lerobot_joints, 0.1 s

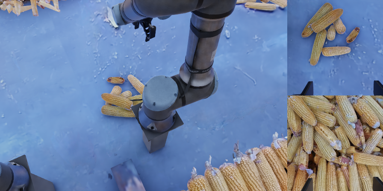R joints -73 -53 -112 -78 82 15, 368 -368 843, 46 -1 -89, 0 -100 1, 87. L joints 86 -97 -133 -41 98 -102, -391 426 453, 1 -15 -99, -99 -14 1, 88. Camera 327 82 1410, -40 20 -90, 44 90 0
{"right_j1.pos": -72.6, "right_j2.pos": -53.0, "right_j3.pos": -112.4, "right_j4.pos": -78.3, "right_j5.pos": 81.8, "right_j6.pos": 14.9, "right_grip.pos": 99, "left_j1.pos": 85.9, "left_j2.pos": -97.1, "left_j3.pos": -132.9, "left_j4.pos": -41.2, "left_j5.pos": 98.4, "left_j6.pos": -102.4, "left_grip.pos": 100}

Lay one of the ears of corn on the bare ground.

{"right_j1.pos": -72.6, "right_j2.pos": -53.0, "right_j3.pos": -112.4, "right_j4.pos": -78.3, "right_j5.pos": 81.8, "right_j6.pos": 14.9, "right_grip.pos": 100, "left_j1.pos": 96.2, "left_j2.pos": -105.1, "left_j3.pos": -135.9, "left_j4.pos": -32.6, "left_j5.pos": 96.6, "left_j6.pos": -121.0, "left_grip.pos": 100}
